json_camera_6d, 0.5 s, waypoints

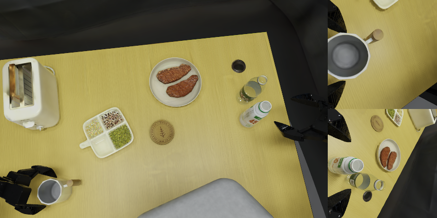R 361 2 810, -60 -29 75, 63 -75 21, 92. L -383 285 903, 48 36 80, -27 93 -26, 92. Camera 1017, 0 -26 -96
{"right": {"position": [0.361, 0.002, 0.810], "rotation": [-0.497, -0.596, -0.631, 0.628, -0.748, 0.213], "gripper": 0.092}, "left": {"position": [-0.383, 0.285, 0.903], "rotation": [0.838, 0.089, -0.538, -0.268, 0.927, -0.263], "gripper": 0.092}}

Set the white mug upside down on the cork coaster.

{"right": {"position": [0.361, 0.002, 0.811], "rotation": [-0.496, -0.596, -0.632, 0.629, -0.748, 0.212], "gripper": 0.092}, "left": {"position": [-0.381, 0.285, 0.904], "rotation": [0.838, 0.092, -0.537, -0.269, 0.927, -0.261], "gripper": 0.047}}
